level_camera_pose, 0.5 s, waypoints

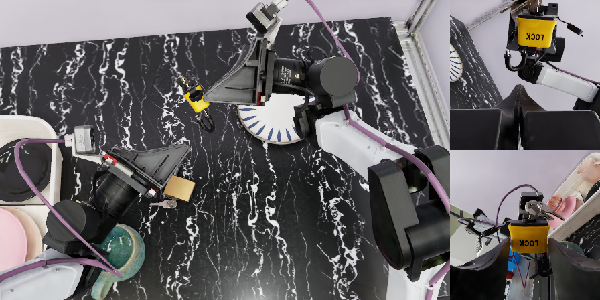R -30 546 349, -98 -19 -3, -18 83 52, 47. L -82 596 275, 60 -25 76, 19 -88 -44, 0. Camera 847, -1 91 42, 100 1 0
R493637337402481497482583552047 L480649319560475576519412456000

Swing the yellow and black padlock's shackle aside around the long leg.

R499642337401499516510571569000 L474648315560476576520412457082
